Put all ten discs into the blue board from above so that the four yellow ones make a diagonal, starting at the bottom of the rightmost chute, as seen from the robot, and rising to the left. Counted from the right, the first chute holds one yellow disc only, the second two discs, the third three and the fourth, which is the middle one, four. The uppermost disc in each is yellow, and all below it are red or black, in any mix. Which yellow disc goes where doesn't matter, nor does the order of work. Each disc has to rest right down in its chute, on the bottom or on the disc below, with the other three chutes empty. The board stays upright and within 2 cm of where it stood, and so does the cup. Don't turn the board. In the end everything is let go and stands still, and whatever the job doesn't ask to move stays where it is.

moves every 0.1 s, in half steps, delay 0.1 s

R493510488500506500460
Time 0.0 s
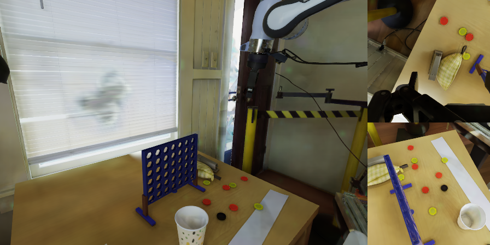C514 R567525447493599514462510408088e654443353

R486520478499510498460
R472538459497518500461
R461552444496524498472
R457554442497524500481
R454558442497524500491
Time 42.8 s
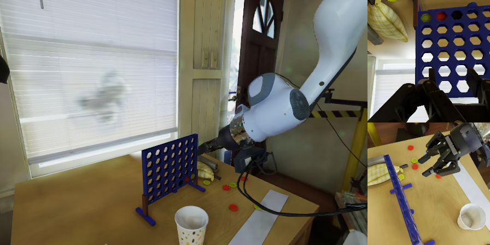C514 R517569403449560561423499436046e626447357

R563556488470504473500
R552544489475504476500
R553554488472504476500
R556562485466504475500
R546552485472502479500
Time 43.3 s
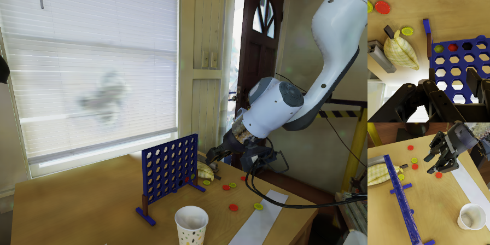C514 R525578402461576552420500440046e626447360

R550558487470502477500
R552564486466504475500
R542550486473502480500
R545556487468502481500
R549564486464502479500
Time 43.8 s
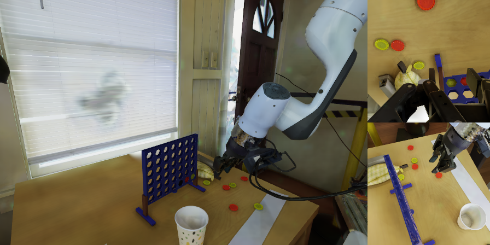C514 R533589400475589539417501444046e624449364

R540550487472502483500
R540558487470502483500
R541566482466504481500
R532552483472502486500
R529562486470502483500
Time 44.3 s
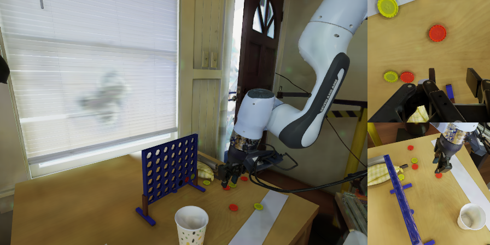C514 R541600399488597521415501447046e620451369

R527564490470502483500
R518556491472502483500
R509554496478500487500
R503550498483500490500
R500546497487500492500
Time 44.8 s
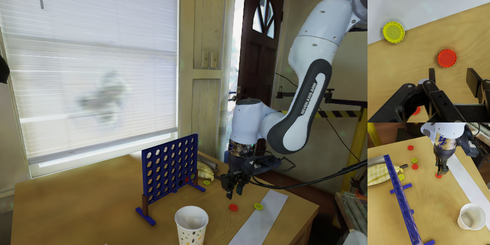C514 R546610397497600506414500449046e616456377

R499538496488500494500
R498532497491500494500
R497524500495500496500
R497522500
R498520501
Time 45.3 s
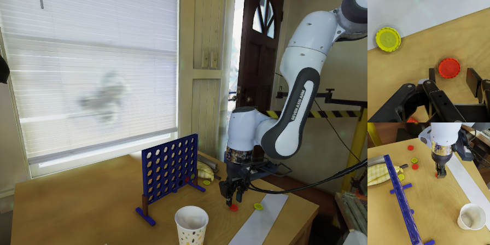C514 R546617397499600500413499450046e613460383

R500516503
R499516506
R498516507
R496512505
R494508505
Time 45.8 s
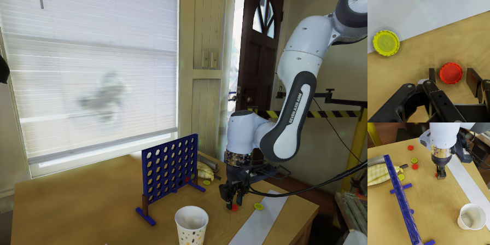C514 R547620396500600499413500450046e611462384

R494504505
R495502506
R496500505
R496500505
R497500502
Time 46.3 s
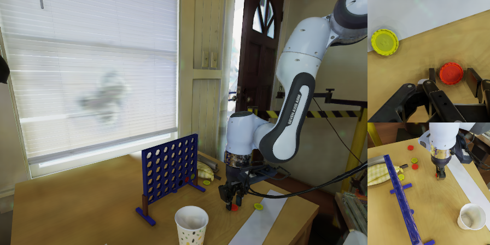C514 R546620397500600499414500450046e611463385

hold
hold
hold
hold
hold
